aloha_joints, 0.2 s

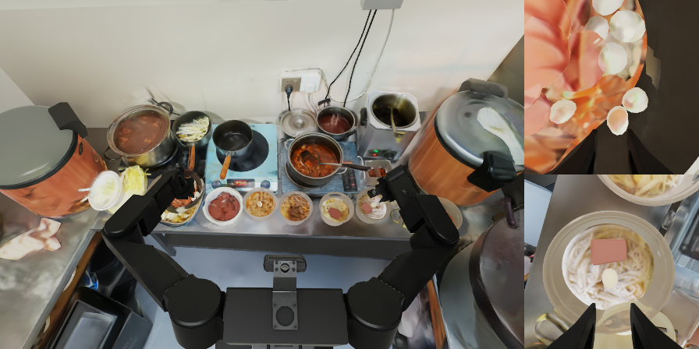R joints -62 45 70 -55 58 70 -51, 497 -419 140, 0 17 -98, 92 38 6, 28. L joints 64 -47 -87 64 103 22 -61, 502 370 118, 3 -17 -98, 20 -96 17, 24. Camera -86 38 1331, 50 2 -87, 2 -100 -1
[1.109, -0.825, -1.516, 1.117, 1.789, 0.388, -1.060, 0.24, -1.079, 0.784, 1.221, -0.967, 1.015, 1.224, -0.887, 0.28]

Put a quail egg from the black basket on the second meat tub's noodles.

[1.105, -0.818, -1.510, 1.117, 1.794, 0.393, -1.059, 0.25, -1.079, 0.784, 1.221, -0.967, 1.015, 1.224, -0.887, 0.28]
